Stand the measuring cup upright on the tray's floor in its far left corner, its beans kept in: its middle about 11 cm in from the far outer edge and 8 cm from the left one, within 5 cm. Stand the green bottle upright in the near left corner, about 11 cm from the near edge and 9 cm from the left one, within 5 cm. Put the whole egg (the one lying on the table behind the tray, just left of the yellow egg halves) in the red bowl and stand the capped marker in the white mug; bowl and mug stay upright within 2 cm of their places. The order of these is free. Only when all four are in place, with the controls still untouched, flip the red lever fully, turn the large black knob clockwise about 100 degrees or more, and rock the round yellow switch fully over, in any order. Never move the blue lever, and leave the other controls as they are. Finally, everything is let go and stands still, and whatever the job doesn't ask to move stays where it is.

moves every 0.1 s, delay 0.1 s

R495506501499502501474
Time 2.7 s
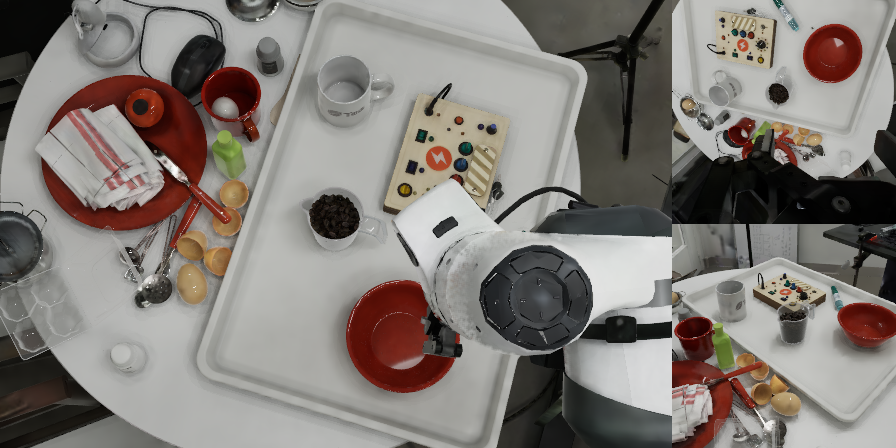C573 R522736308491596526482524405082e646649288

R491512503499504501474
R479528506497509503476
R467541510495514504486
R455558515494519506500
R446569519493522506500
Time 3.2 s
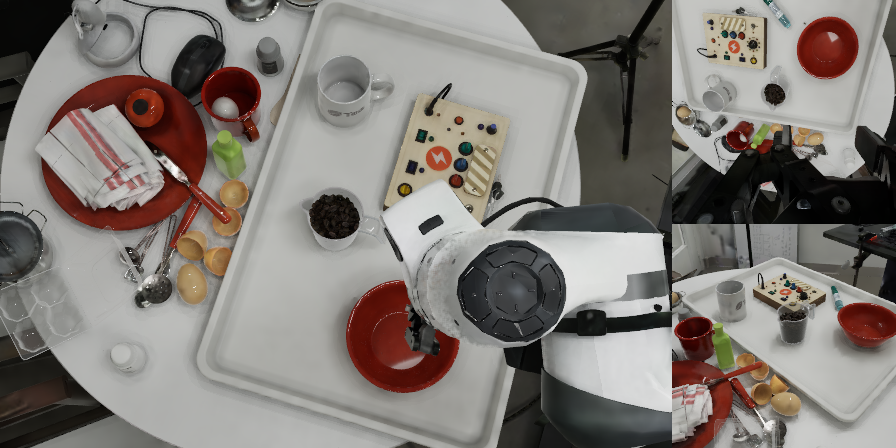C573 R518743309490597524473520406056e639649291

R439574519492523507500
R434575518491524507500
R432575518491525507500
R431575519491525507500
R431575520491525507500
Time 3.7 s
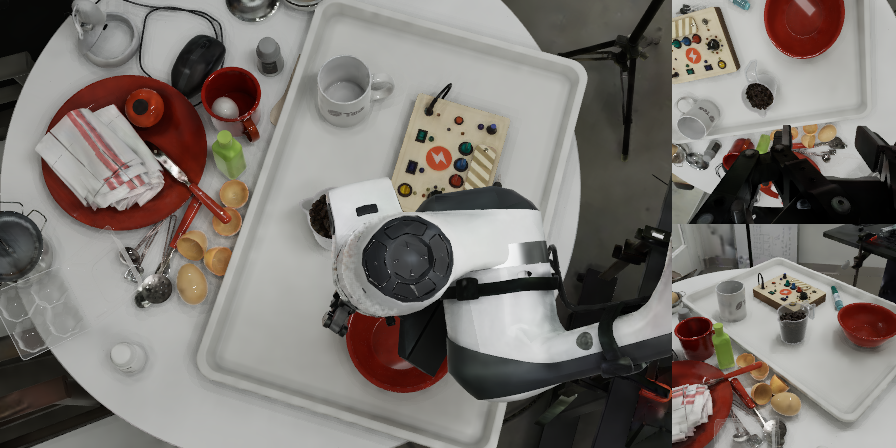C573 R500771315488598517445508417056e614655301

R430575521492526507500
R430575520492526507500
R429576519492525508500
R429576518493525508500
R429577519493525508500
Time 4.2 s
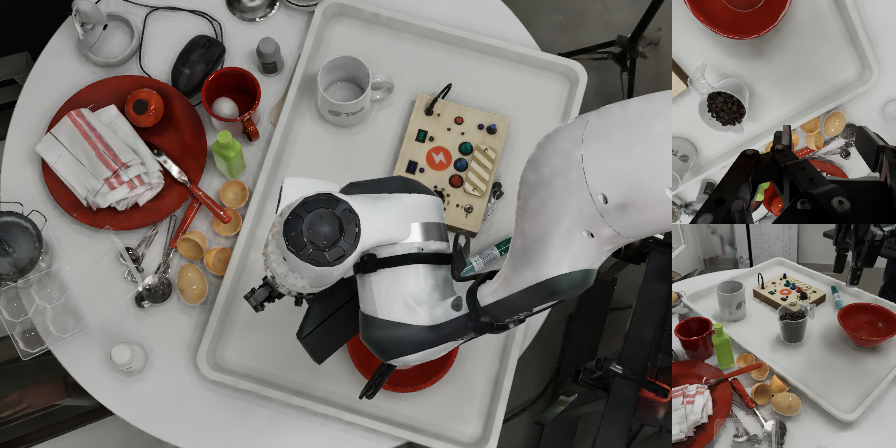C573 R479798322484598509422493438056e589672312

R429577519493525508500
R428577518492526508500
R432571517493524508500
R436565516493522507500
R447550512495517506500
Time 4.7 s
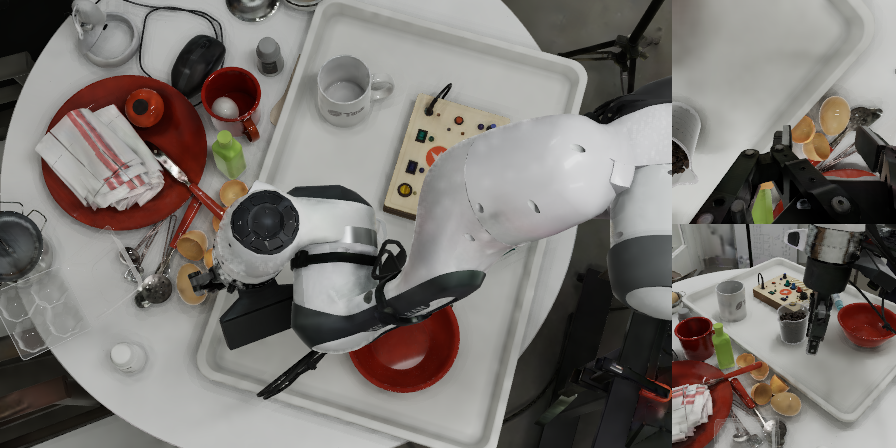C573 R460826329479598505408482466056e571698317

R456537510497513505500
R469521507499508504500
R479509504500505503500
R486502502500504501500
R490498502500503501500
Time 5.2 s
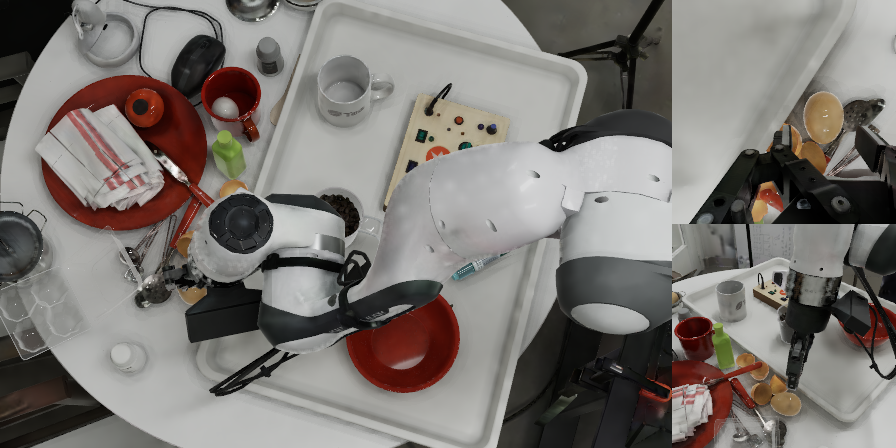C573 R449838331474597504406476477056e566717317

R493498502
R496500502
R498501502
hold
hold
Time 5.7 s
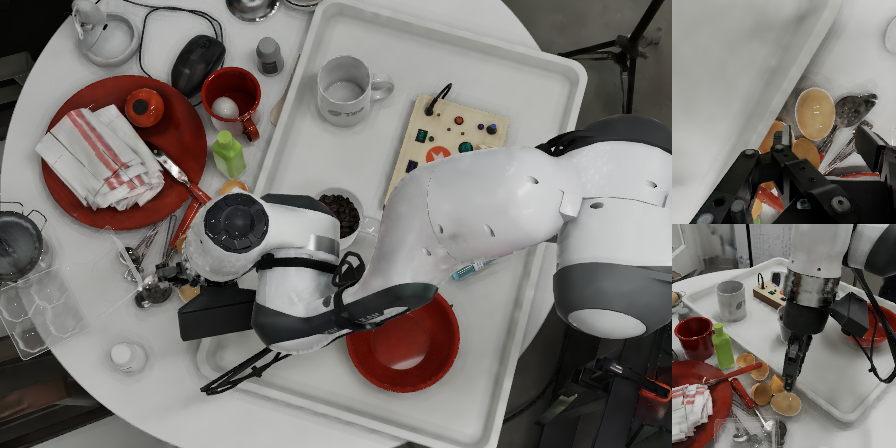C573 R447837332473596505405475479056e565718316

hold
hold
hold
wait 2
R495511500
R490521500
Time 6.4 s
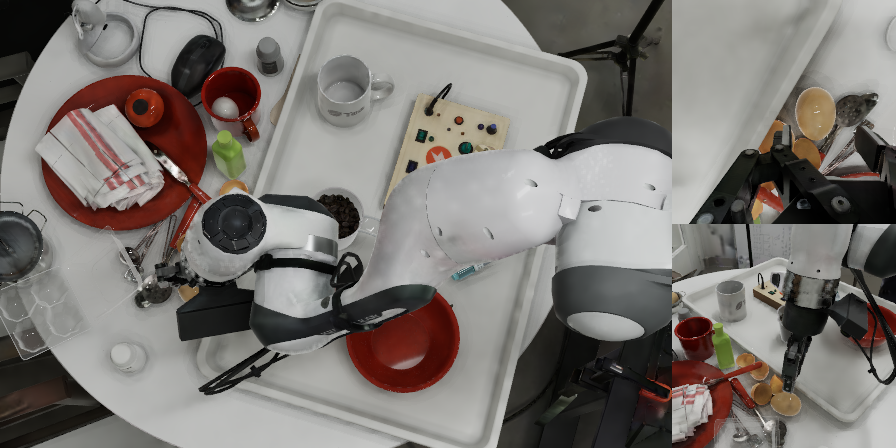C573 R447838332474596505405475480056e565719316

R487524500
R487527500
R487525501
R488521502
R490516503
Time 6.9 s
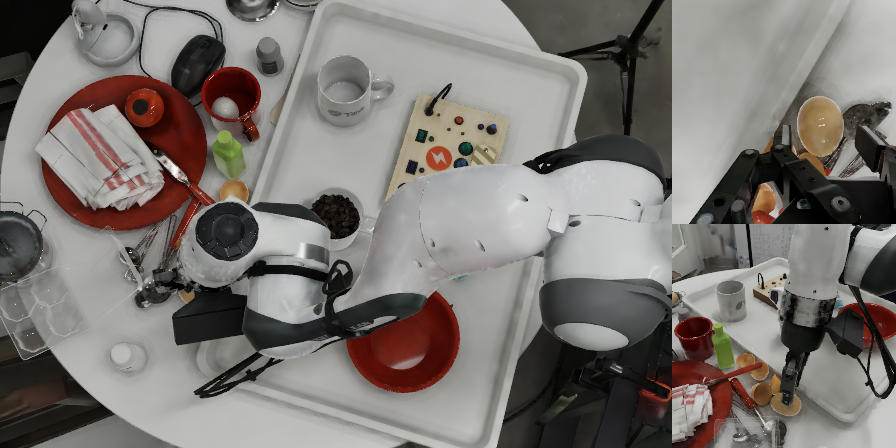C573 R445846332475597505405476481056e564728315

R491513503
R492510502
R493510502
R494510502
R494511502
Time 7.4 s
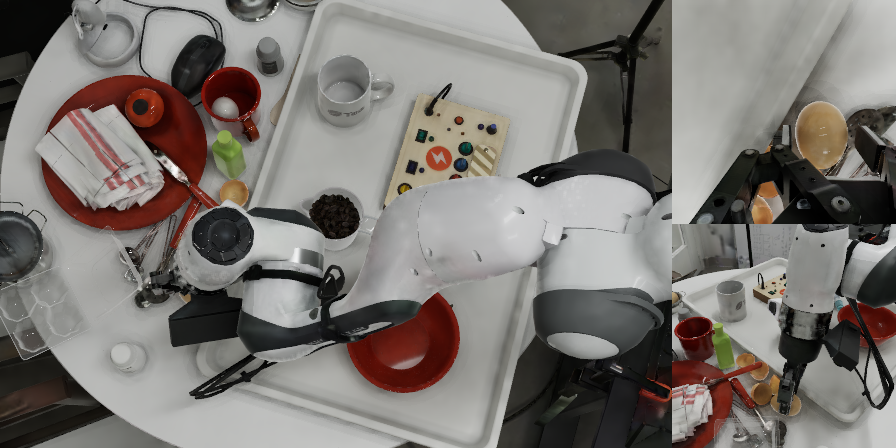C573 R443850332475597505405476482056e564736314

R495508502
R496505502
R497502502
R497501502
R498500502
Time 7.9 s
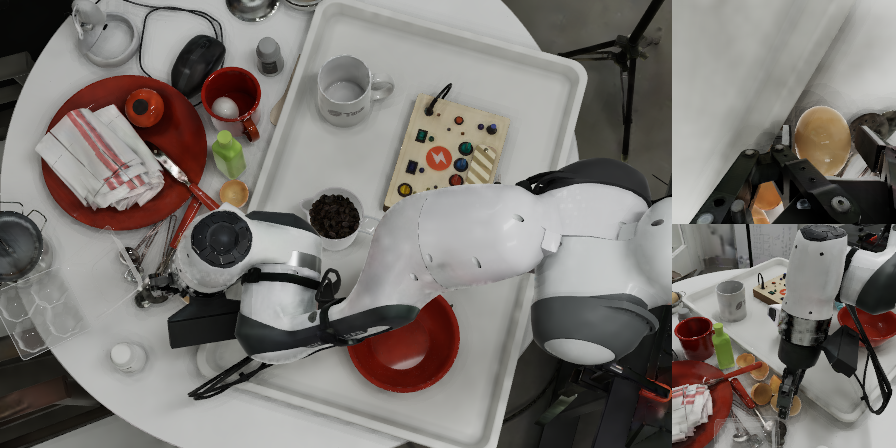C573 R442853332474596505405476481056e564740313

R498500502
R499501502
hold
hold
hold
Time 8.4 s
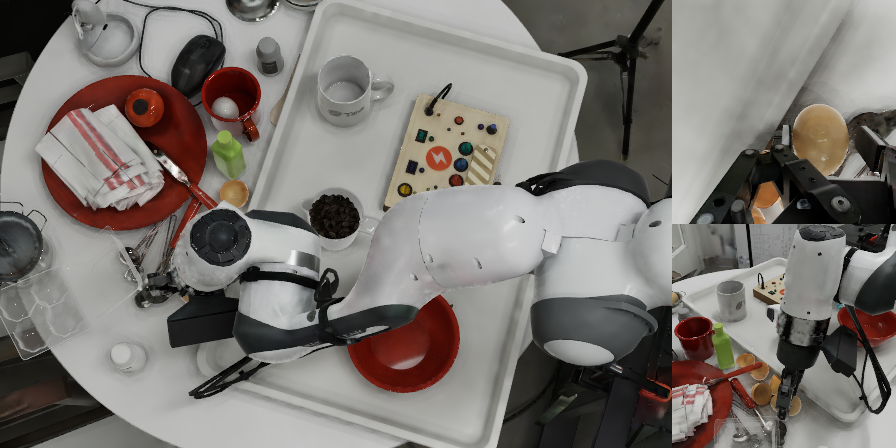C573 R441853332474596505405475480056e564742313

hold
hold
hold
R501499501500500500460
R501499500500500500460
R501499500500500500460
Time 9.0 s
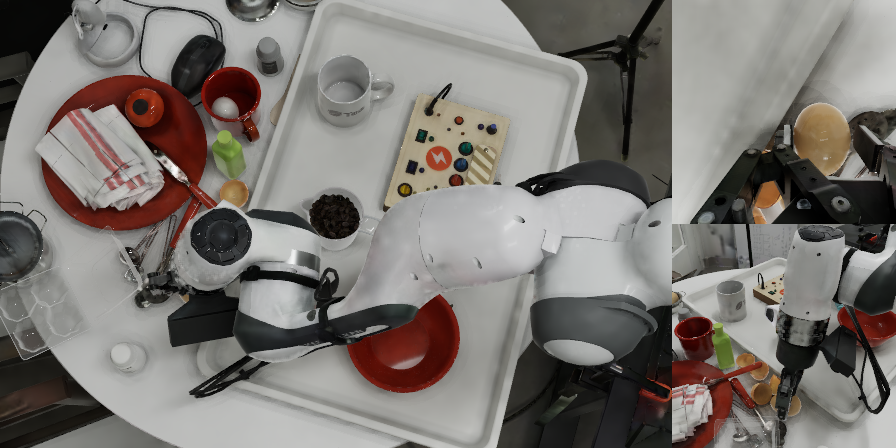C573 R441853333474596505405475480049e564742313

R501499499500500500460
R501499499500500500460
R501499499500500500460
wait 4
R502495499
R503490499
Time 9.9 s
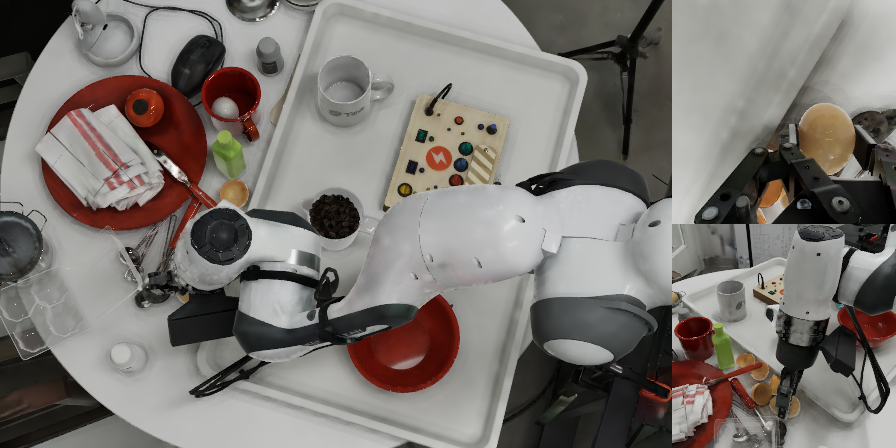C573 R442853333474596505405475480045e564741313

R508471498
R512452498
R513458499
R514469500
R513485500
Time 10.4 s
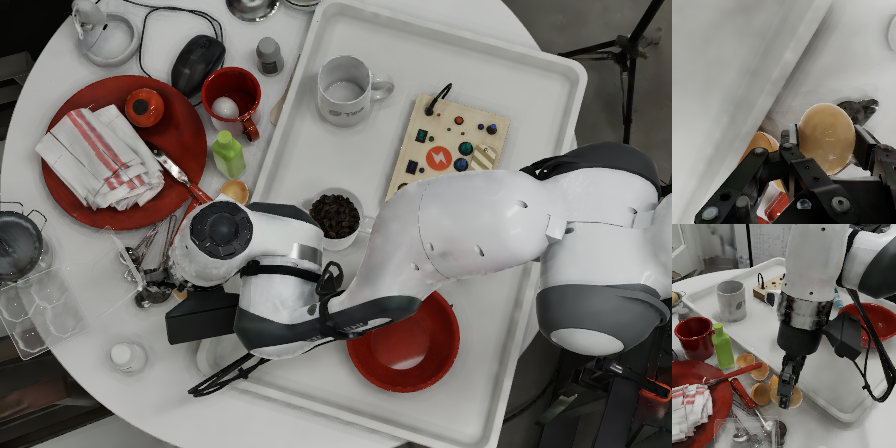C573 R442843332473596505406474478045e564731314

R511497500
R507501500
R504501501
R501499501
R500497502
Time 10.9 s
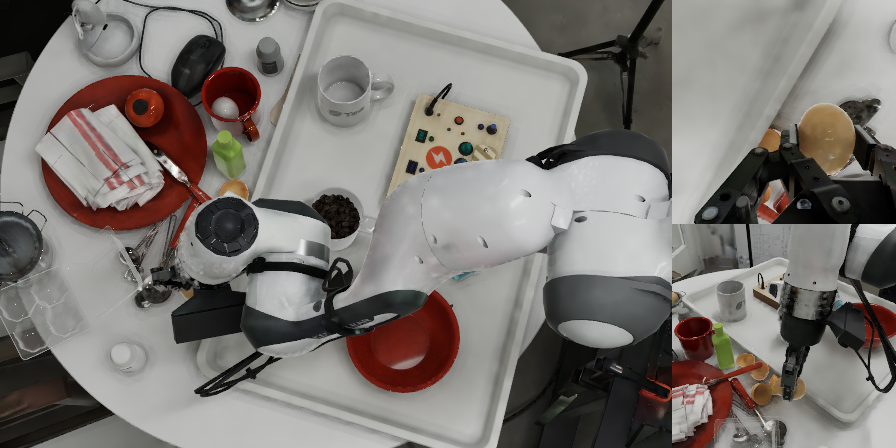C573 R445841331474597504405475479045e564724315

R499496502
R499497502
hold
hold
hold
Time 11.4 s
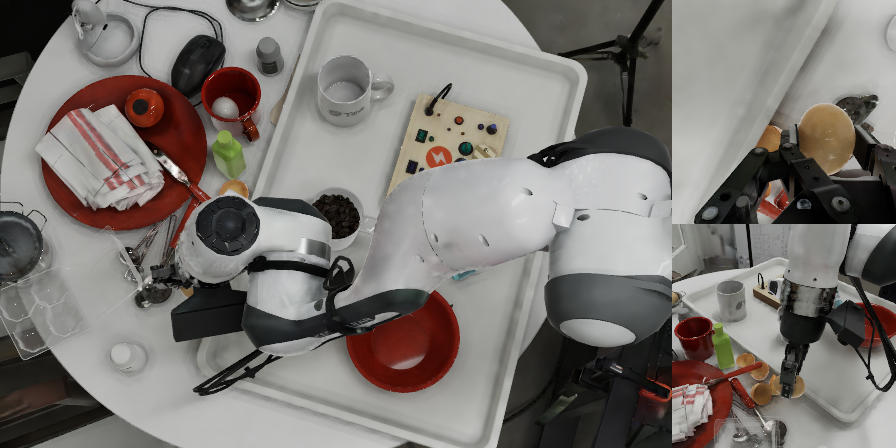C573 R445840332474596505405475480045e564723315

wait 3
R504498498
R509494497500499499490
R524486493500497498490
R538478490500495497490
R558469485500493496490
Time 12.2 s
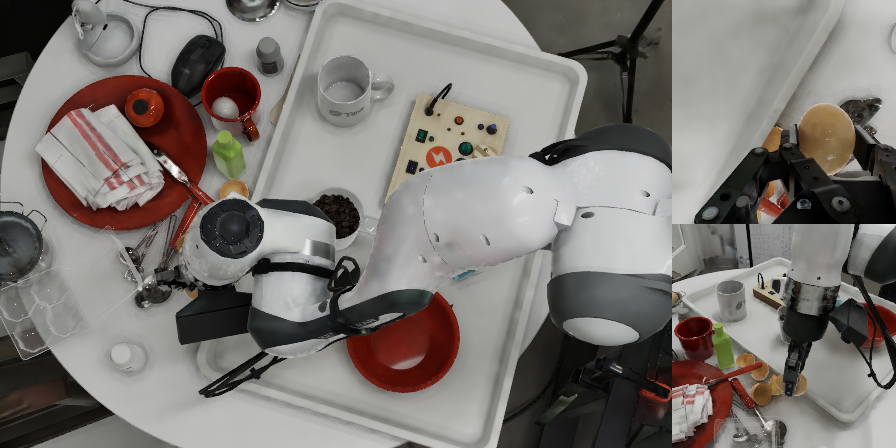C573 R447839331474596505405476478045e565719315

R575463482500491494490
R588459479500490493490
R595457476500488493490
R598458474500487494490
R598460473500487494490
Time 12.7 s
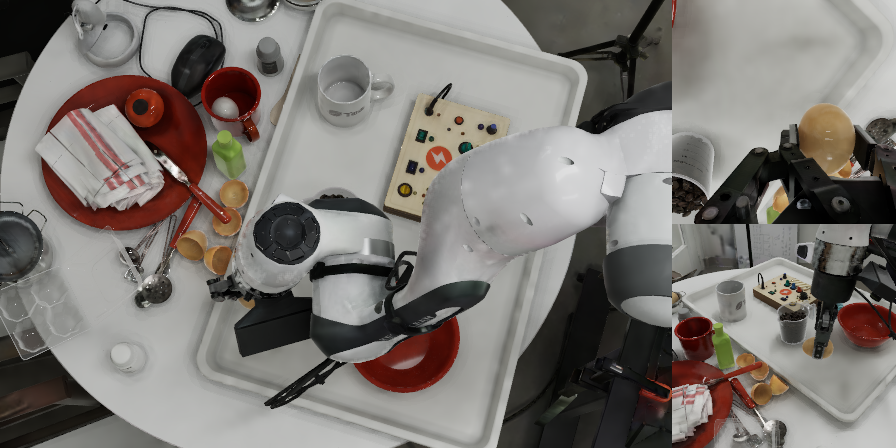C573 R470829325480598504406482470045e573695315

R594473473500487494490
R588485474500487495490
R580507476499487495490
R574525478499487496490
R562540482499487496490
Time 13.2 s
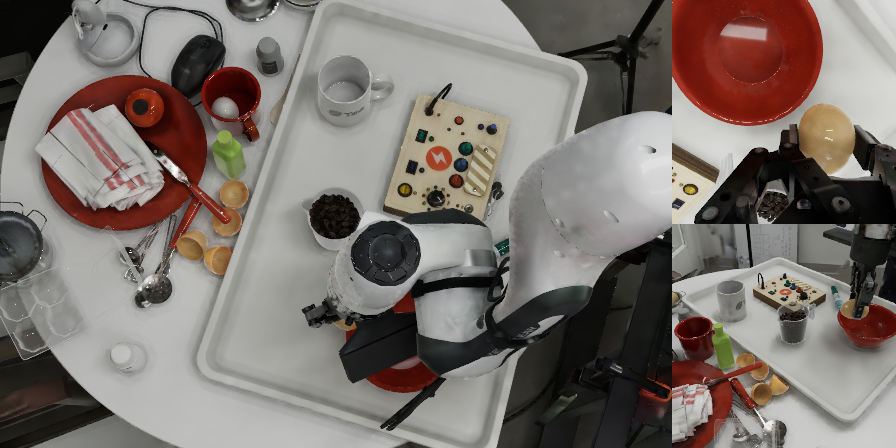C573 R503825316488599503410490458045e584676312

R552549486500488497490
R533550490501490498490
R519551491501492499490
R503544494500494501490
R494538497500496501490
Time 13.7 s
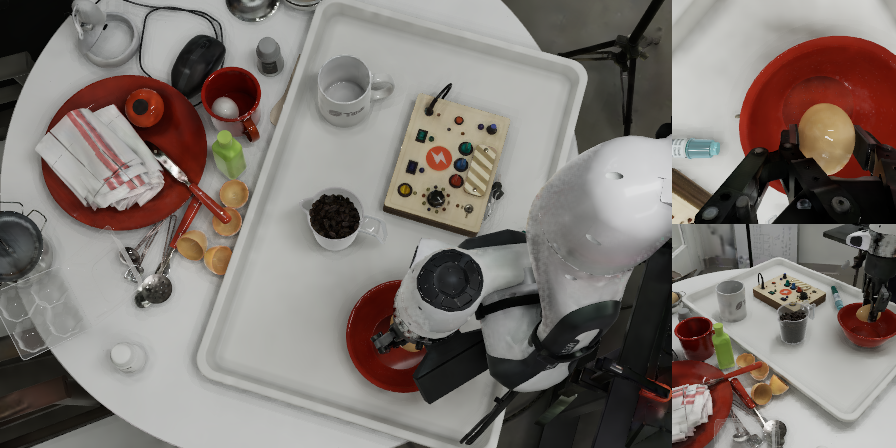C573 R523841311493600501414495450045e581680311

R488527500500497502490
R484519502501497502490
R482513502501497502490
R482509501501497502490
R483507500501497502490
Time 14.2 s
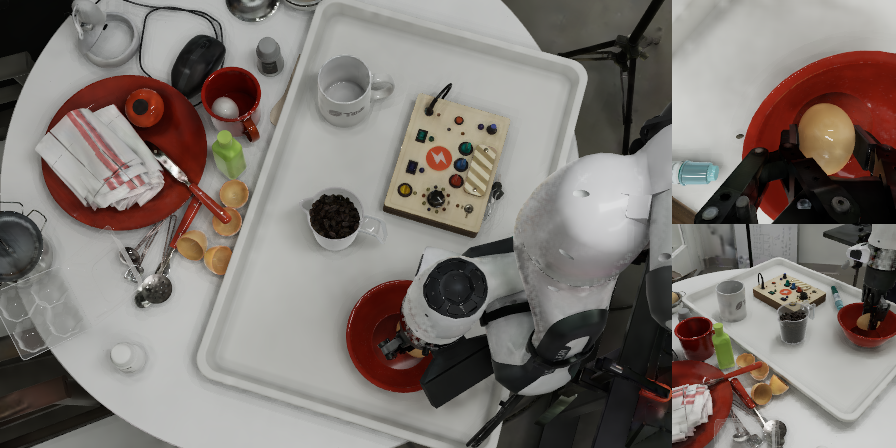C573 R525848311493600500414494449045e576685310

R484507500501497502490
R485507500501497502490
R485507500501497501490
R488506500
R492505501
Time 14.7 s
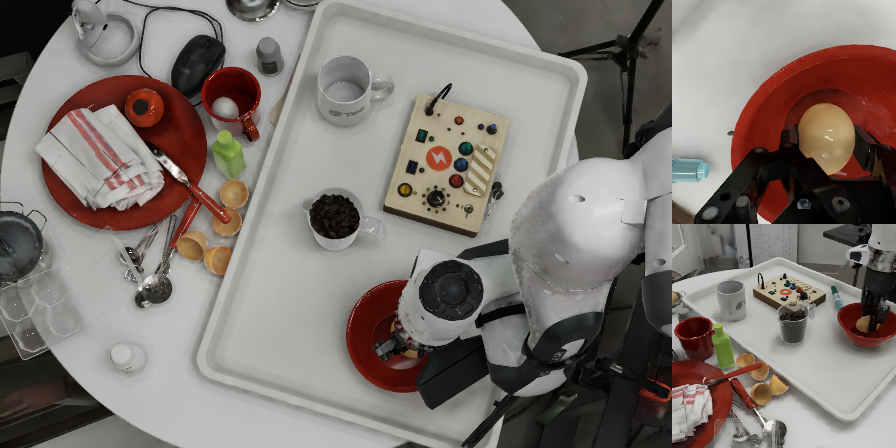C573 R523849310492600501415494448045e576687309

R496503501
hold
hold
R502498500
R502498500
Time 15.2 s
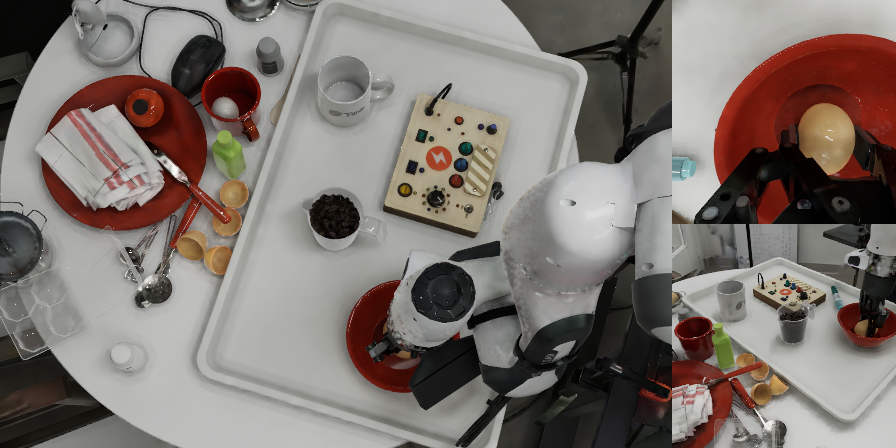C573 R521851311491600501416493446045e574688309

R502498500
R502498500
R502498500
R502498500
R502498500
R501498500
R501498500
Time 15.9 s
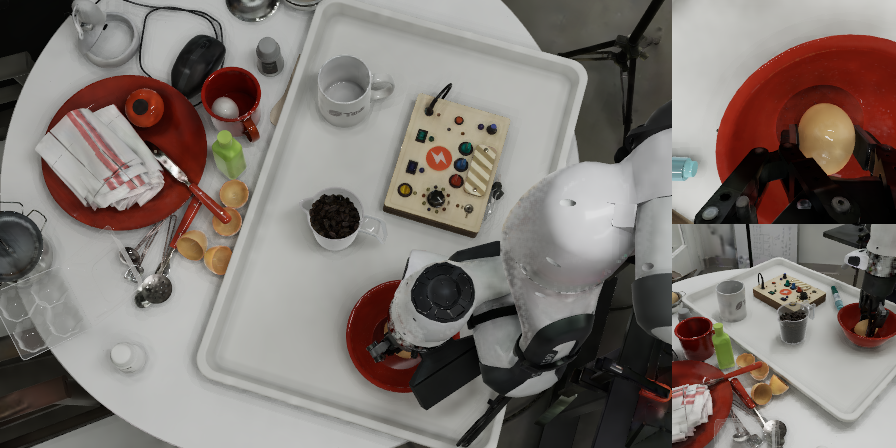C573 R521851311492600501416494446045e574688309

R501497500500501500514
R501496500500501500513
R501496500500501500513
R502496499499501500508
R503493499
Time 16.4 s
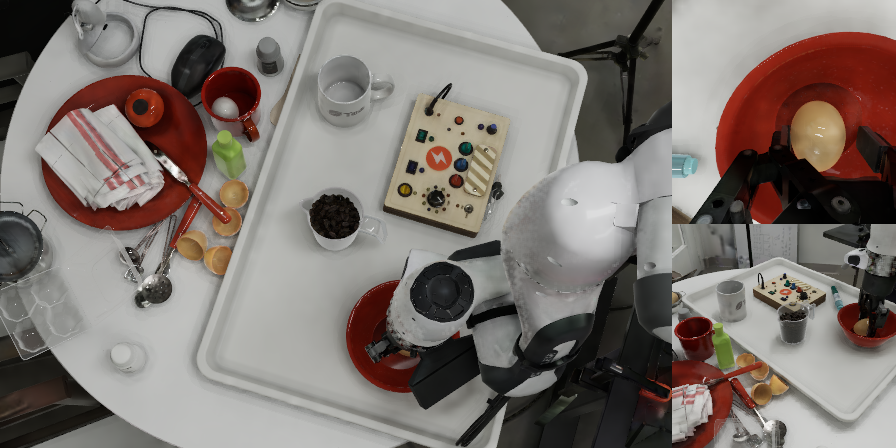C573 R521850311492600502416494446058e575688309

R504490499
R505480500499500500500
R505471500499499500500
R504461509499494499500
R502453518499489498500
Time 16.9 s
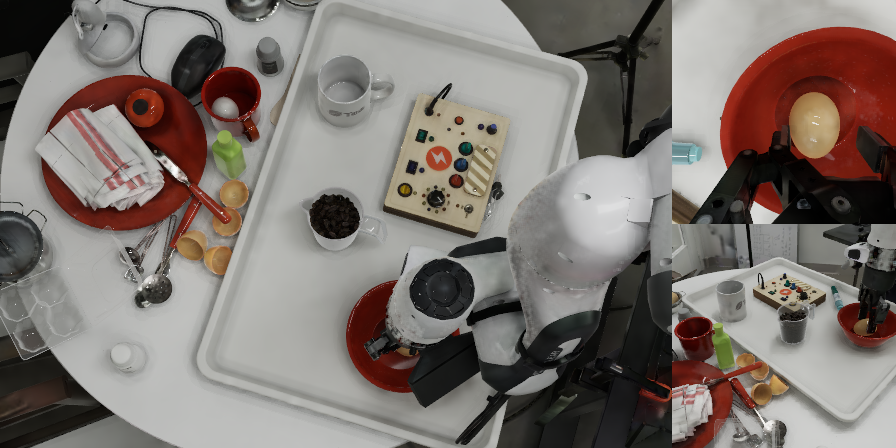C573 R520845312492600502416494446058e578684310

R497453537499480497491
R492456552499473497491
R487464565500468497493
R481472572500465497500
R478480566499467497500
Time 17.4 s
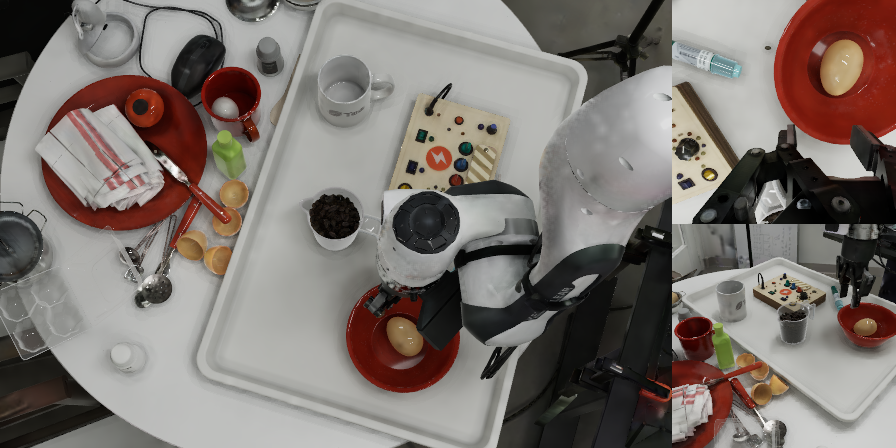C573 R518829328497600501435499424049e589675322

R476485558499469497500
R477491541498476498500
R479497527498481499500
R483504512498489500500
R487508503498494501500
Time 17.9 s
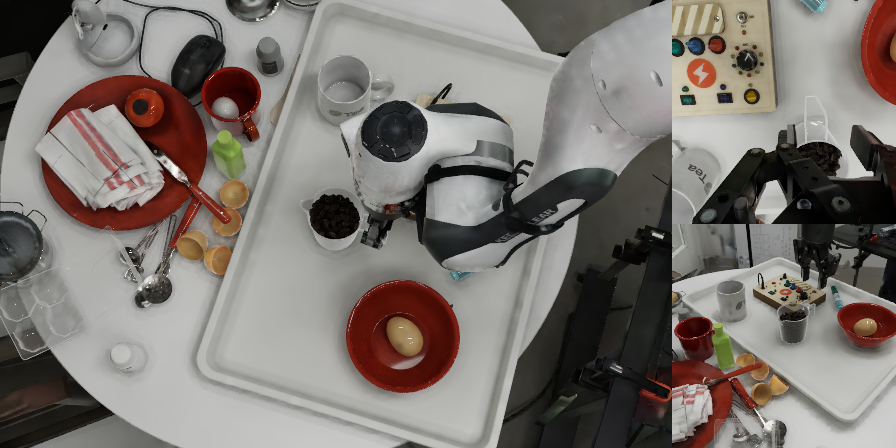C573 R514821349501600502464502407049e595675331

R489509498498497501500
R491508498498498501500
R491507499
R491506500
R493506500
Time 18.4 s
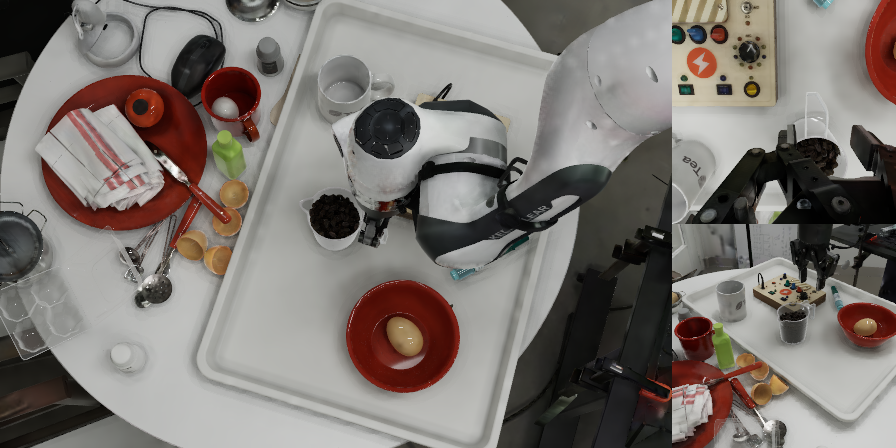C573 R513822349501600502468502405049e595676332

R495505500
R497503500
hold
hold
hold
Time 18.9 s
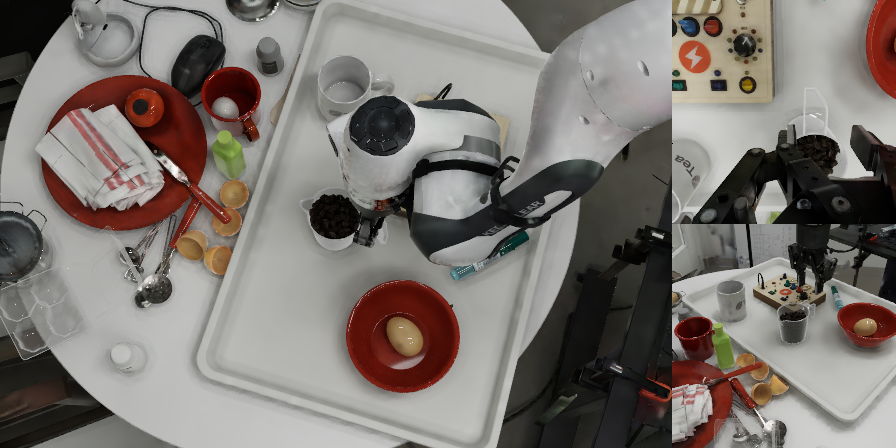C573 R511823349501600500468500405049e594678334

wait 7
R501514501500499500500
R500529502500497500500
R499536503500497500500
R496541503
R493541503
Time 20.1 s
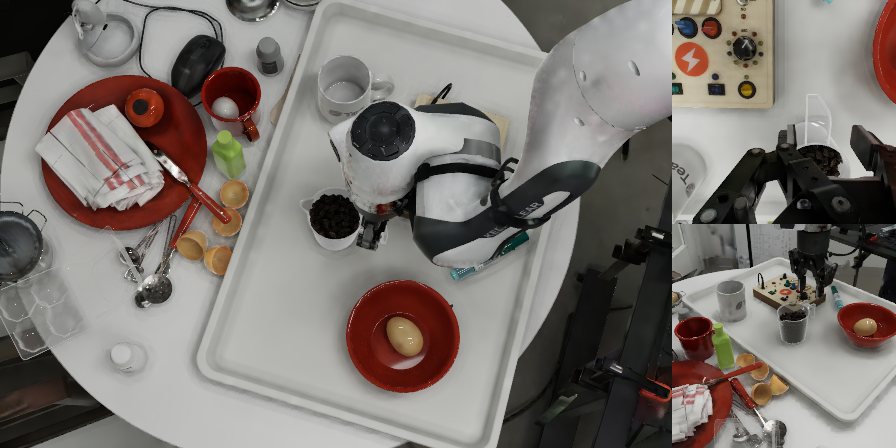C573 R512828349502600500470500405049e592681336

R491530502500499501460
R491520502501500502460
R491511503501500502460
R492506503501500502463
R493504503501500501472
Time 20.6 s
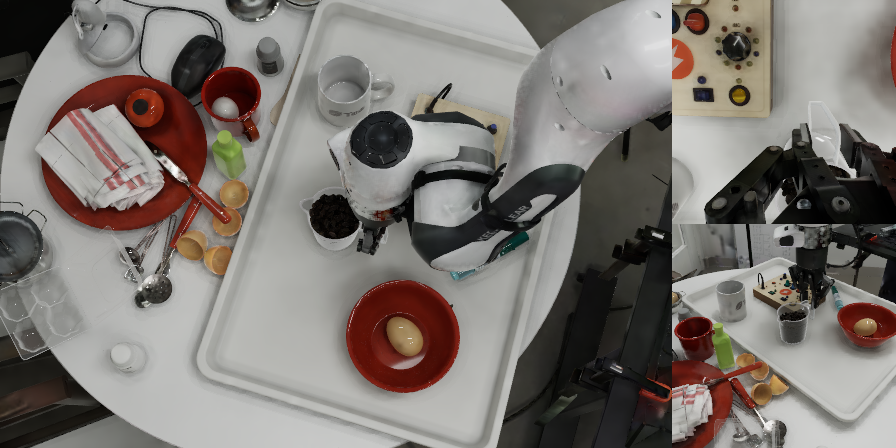C573 R512836349501600499471499404026e589686338

R494504503501500501474
R495504502501500501474
R496504501501500501474
R498504500
R499504500
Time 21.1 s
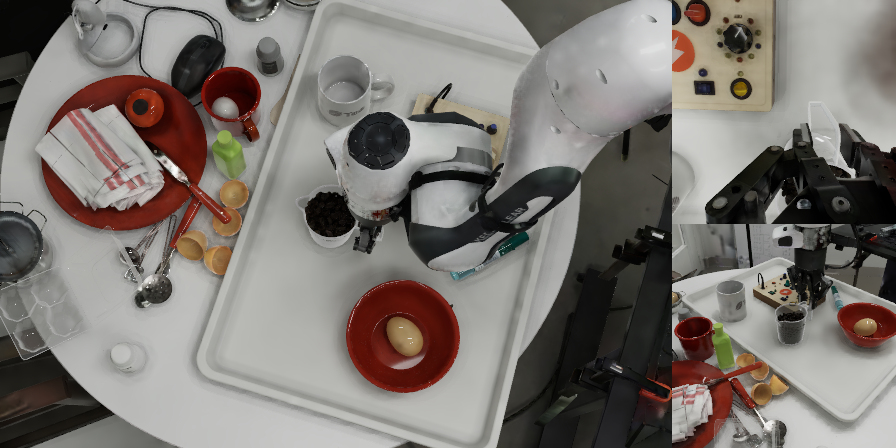C573 R511836350500600500471500404026e588687337

R500504499
R501503499
R502479499
R503455498
R503455498
R506459498
R512470496
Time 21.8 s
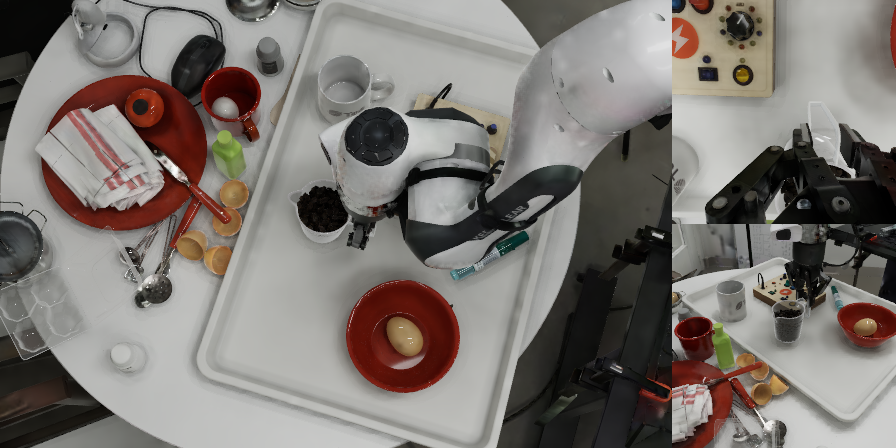C573 R508831351498600502471501404026e589685336

R515480494498500497490
R516484493497500497490
R515485493497500497490
R512485496
R508487498
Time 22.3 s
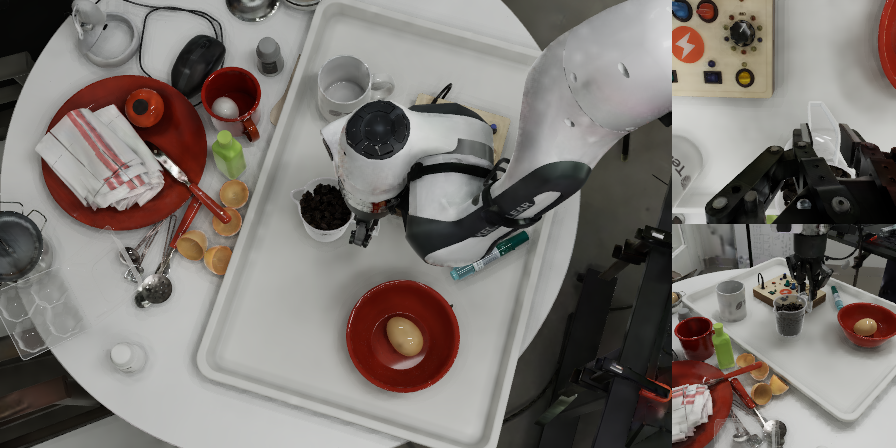C573 R509828350500600500471500404026e591682336

R504492499
R501497499
hold
R498503500
R497503501
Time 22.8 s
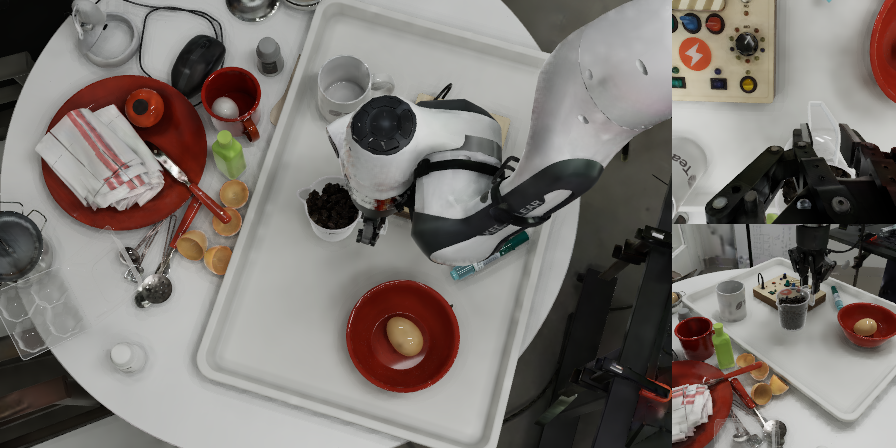C573 R512824350501600500471500404026e594679335

R497503501
R497503501
R497503501
R497503501
R497502501
R497502501
R497502502
R497502502
R497501502
R498501501
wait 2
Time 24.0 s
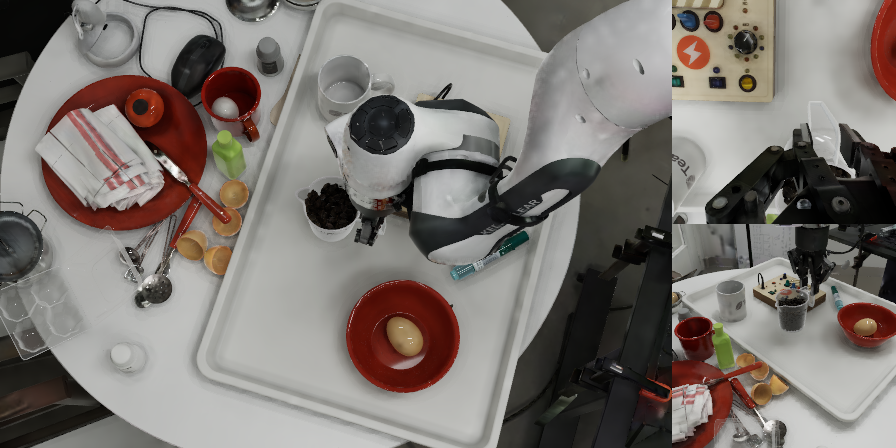C573 R511825350500600499471500404026e593679335

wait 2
R497499496
R493498492
R481499480
R470499468
R455502453
R446504444
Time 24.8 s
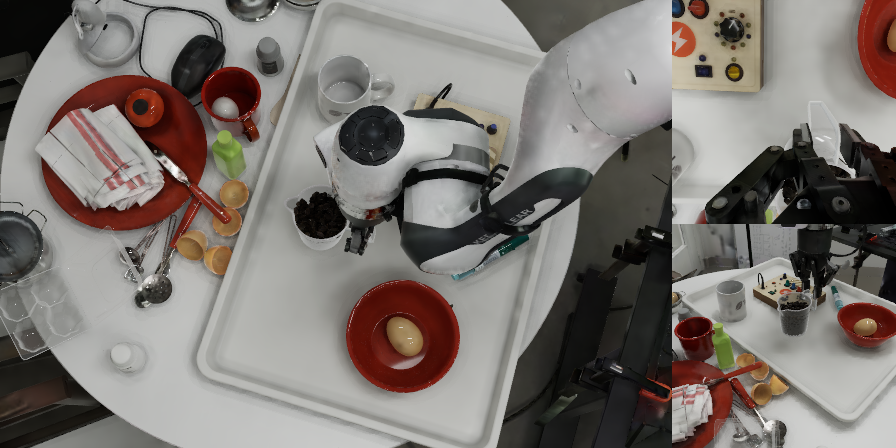C573 R506825345499600499473499404026e591681333

R447506438
R452508436501503499490
R468512437501503498490
R483514438501503498490
R496519450501503498490
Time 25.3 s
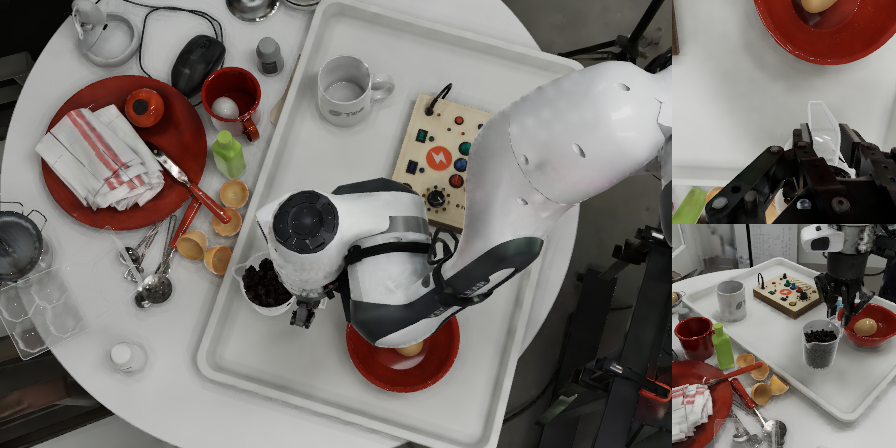C573 R488826320499600499474499404026e580687324

R504522461501503499490
R505523480502503499490
R502524493502503501490
R500519501502503501490
R497514503503502502490
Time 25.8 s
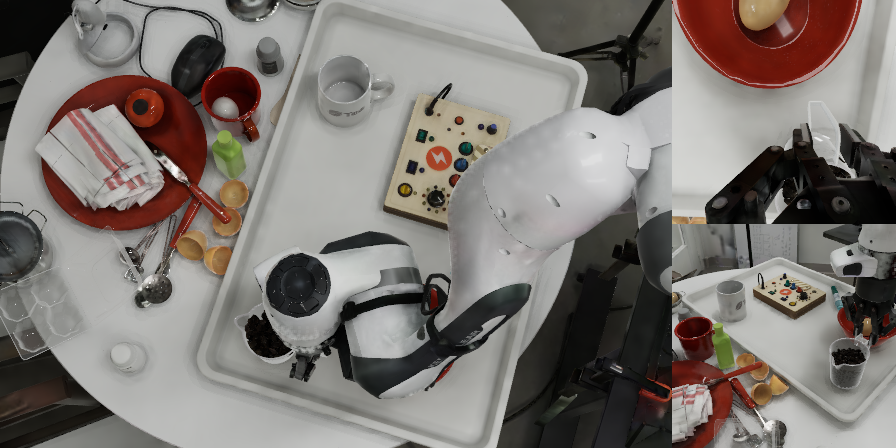C573 R490834307502600498472498404026e576691319

R496507503503502502490
R495503502503501502490
R496503501503501502490
R497502501503501501490
R497502501502501501490
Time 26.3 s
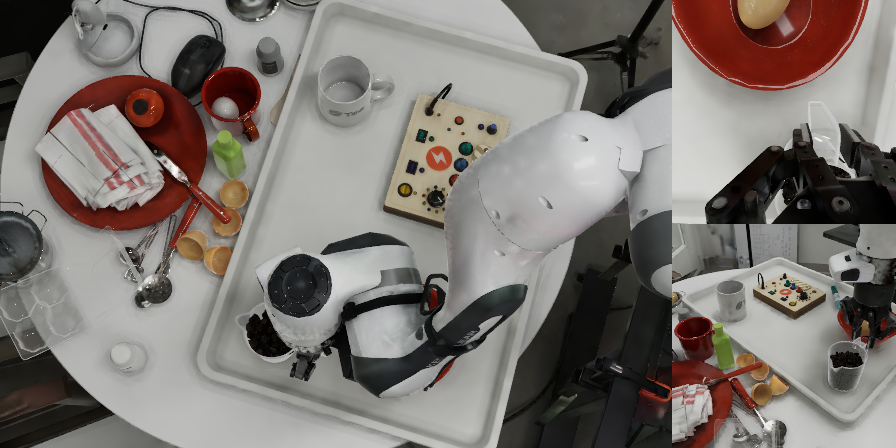C573 R489836307501600498472499404026e575693319

R498502501
R499502501
R499502501
R500502501
hold
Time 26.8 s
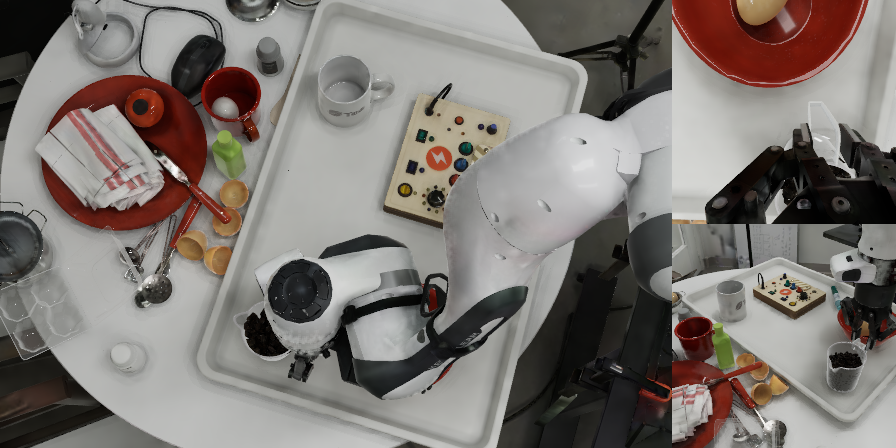C573 R489836307501600500471500404026e574693319

hold
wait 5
R501501500500500500519
R501500500500500500519
R501500500500500500519
R500498500500500500513
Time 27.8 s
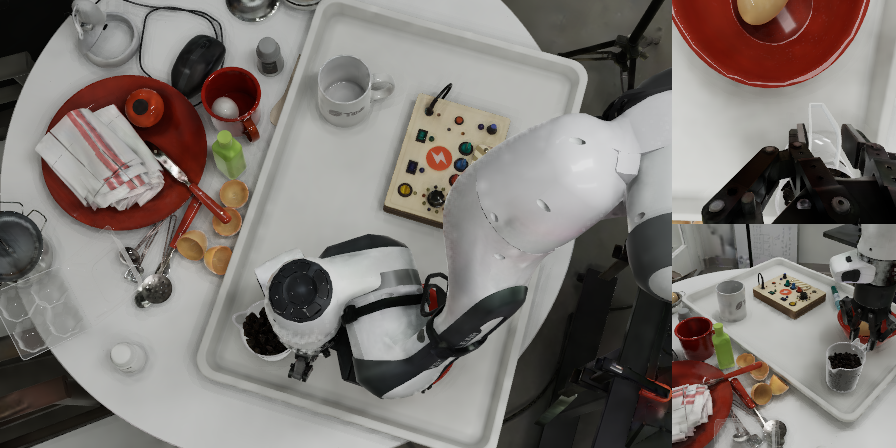C573 R489837308501600500471500404037e574693319

R499490498
R498483498
R497469501501500501500
R497455505501501502500
R495442517502501503500
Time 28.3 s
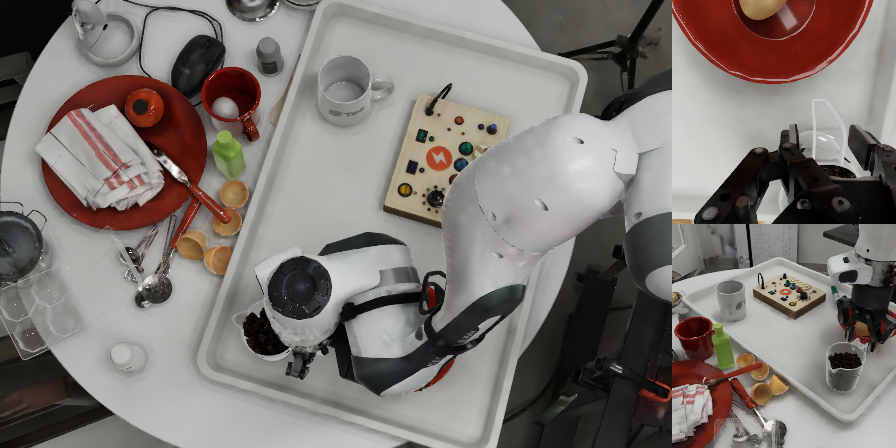C573 R487836309499600500471500404045e575693319

R495434527502502504500
R494441544502503505500
R493451556502503505500
R490469567501503506500
R484483574501503507500
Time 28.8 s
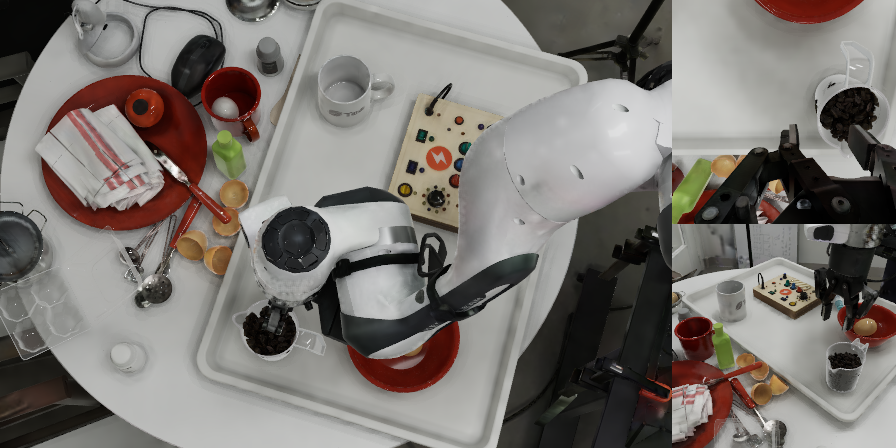C573 R479820325490599505466502406045e579686322

R476492578502503508500
R470499578502503509500
R465502577501502509500
R462504578501502509500
R462503572501502509500
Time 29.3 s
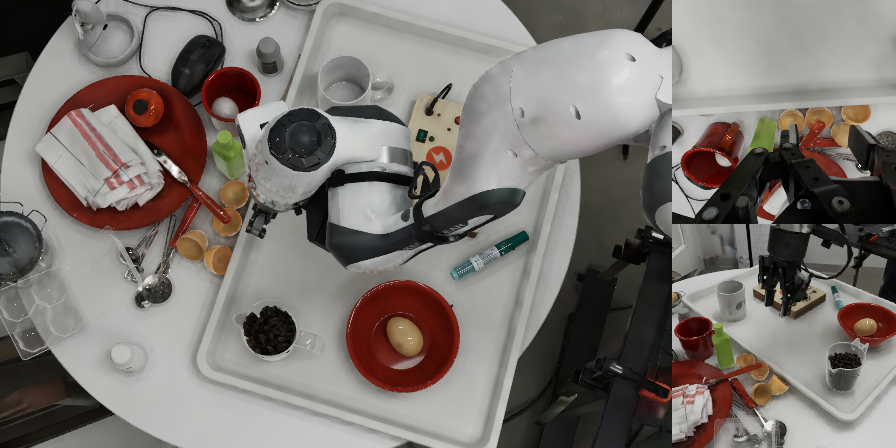C573 R471818360479597512460503408045e580693331

R463501566501502509500
R469500548500501507500
R474498534499500506500
R481496517498499504500
R487494506498499502500
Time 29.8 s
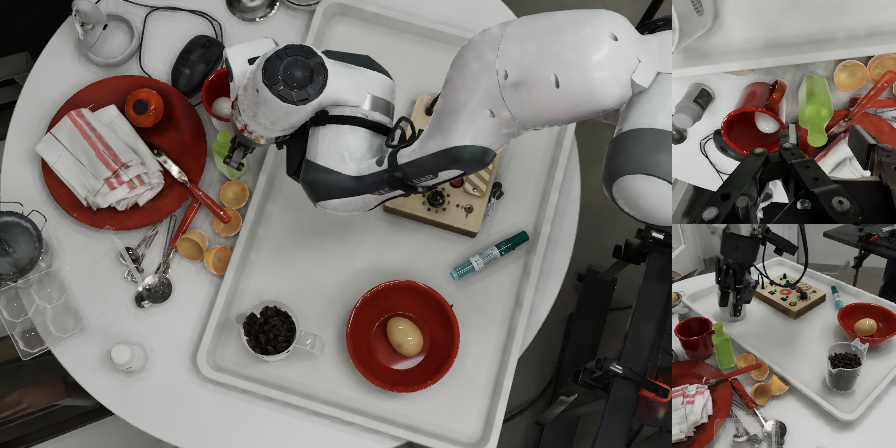C573 R463820380473595516457503410045e579704338

R491493499497499501500
R494492496497499501500
R495492495497499501500
R496492494497499500500
R497492495
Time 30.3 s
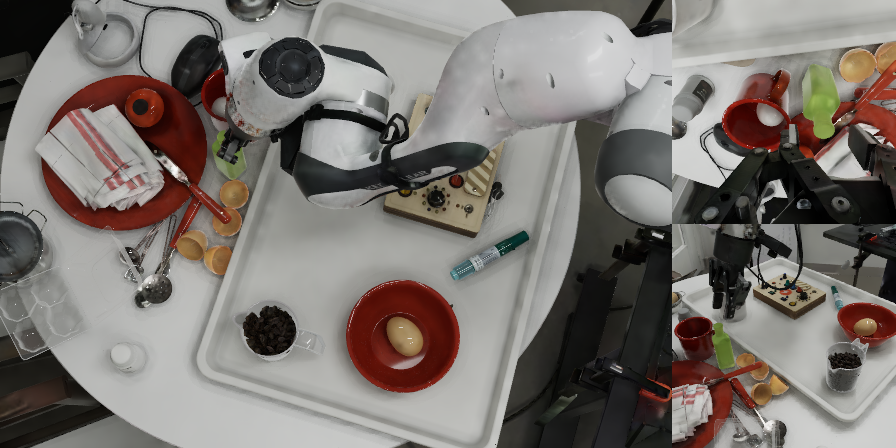C573 R461820381471594516457502410045e578707338

R500495497
R502497499
R503498500
R503499500
R503499500
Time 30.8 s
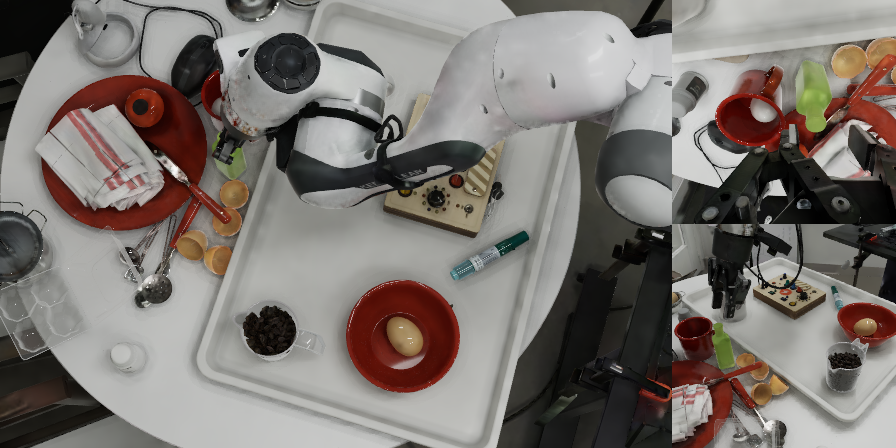C573 R460819380471595514458500409045e578706338

R503499500
R502499500
R502498500
R502499500
R502499499
R502499499
hold
hold
R502500499
R502500499
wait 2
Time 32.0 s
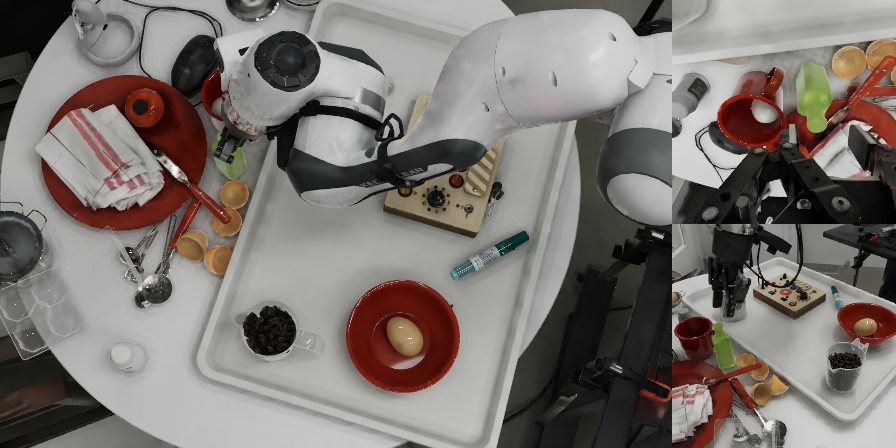C573 R460819380471595514458500409045e578706338

hold
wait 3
R494514501
R488528502
R485534502
R480538504
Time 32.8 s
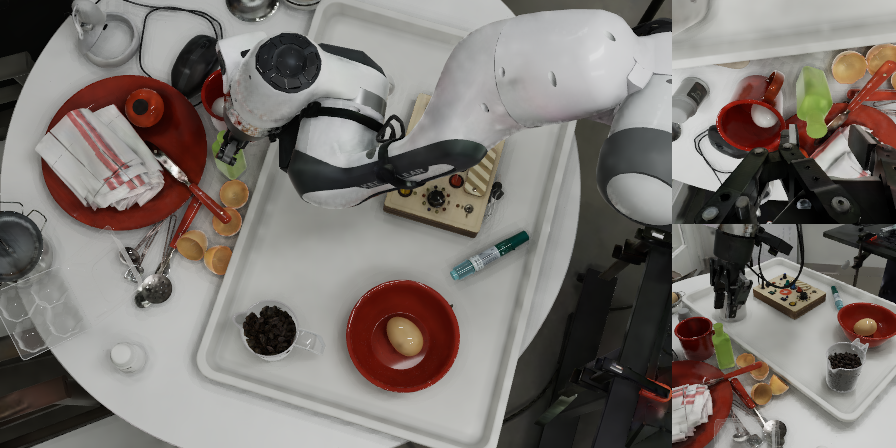C573 R461821380472595513457500409045e578707338

R477539507
R479529508502500502460
R482520508502500502460
R485511507502500502460
R487506506502500501466
